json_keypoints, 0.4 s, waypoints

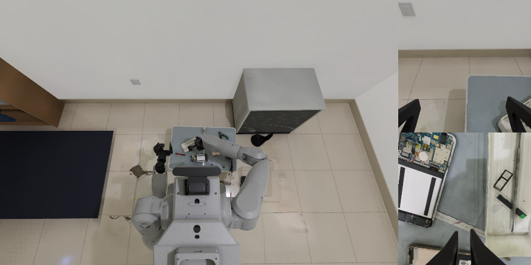R 475 -21 86, -2 3 -100, 91 41 -1, 12. L 447 249 283, 93 0 -37, 0 -100 0, 89. Camera 56 -3 1558, 36 -1 -93, 0 -100 1
{"right": {"points": [477.3, -24.2, 205.8, 460.3, -27.7, 86.0, 489.8, -14.4, 85.8]}, "left": {"points": [335.7, 249.3, 328.0, 447.0, 195.0, 283.1, 447.1, 303.7, 283.5]}}

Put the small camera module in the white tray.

{"right": {"points": [389.1, -134.0, 197.3, 371.5, -146.3, 77.9, 406.0, -135.7, 77.2]}, "left": {"points": [335.7, 249.3, 328.0, 447.0, 194.6, 283.1, 447.1, 304.0, 283.5]}}
